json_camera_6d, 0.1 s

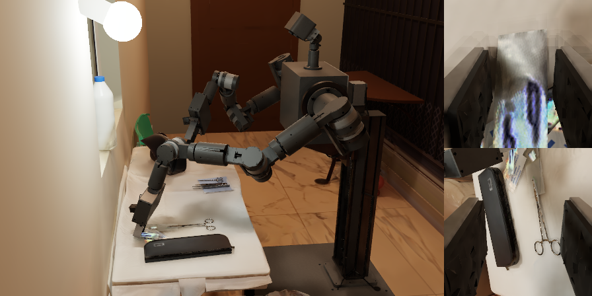R -121 -33 1826, -32 82 -47, 10 52 85, 30. L -272 273 1620, -34 86 38, 17 -34 93, 26. Camera 833, 0 -94 -34
{"right": {"position": [-0.121, -0.033, 1.826], "rotation": [-0.941, -0.229, 0.247, 0.096, 0.522, 0.848], "gripper": 0.030}, "left": {"position": [-0.272, 0.273, 1.620], "rotation": [-0.926, -0.377, 0.028, 0.167, -0.340, 0.925], "gripper": 0.026}}

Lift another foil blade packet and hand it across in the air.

{"right": {"position": [-0.121, -0.033, 1.826], "rotation": [-0.942, -0.229, 0.247, 0.096, 0.522, 0.848], "gripper": 0.030}, "left": {"position": [-0.272, 0.273, 1.620], "rotation": [-0.926, -0.376, 0.029, 0.167, -0.340, 0.925], "gripper": 0.019}}
